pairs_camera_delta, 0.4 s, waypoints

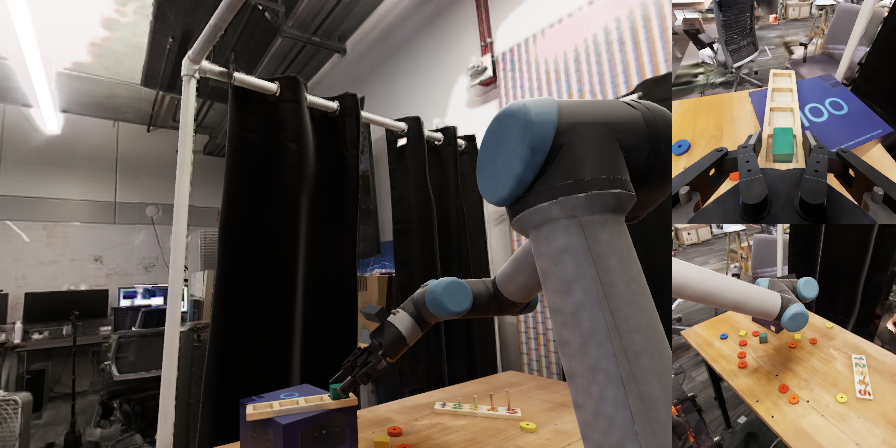R 12 326 755, -76 57 -30, -26 16 95, 47. Camera 369, -5 -99 15

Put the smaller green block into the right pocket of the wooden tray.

position x=+19 y=-57 z=+14 rotation rx=+0.1 ry=+0.0 rz=+0.0 grip=-1
